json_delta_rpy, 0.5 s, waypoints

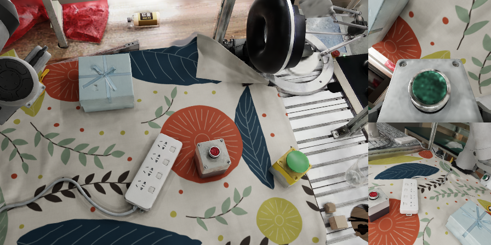R 241 229 161, -24 56 -80, -71 -66 -25, 69. Camera 478 -265 822, 18 43 -89, 97 -23 8

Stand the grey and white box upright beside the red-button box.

{"arm": {"position": {"x": 68.5, "y": -29.7, "z": 10.6}, "rotation": {"roll": -10.4, "pitch": -11.0, "yaw": 30.9}, "grip": 0.71}}
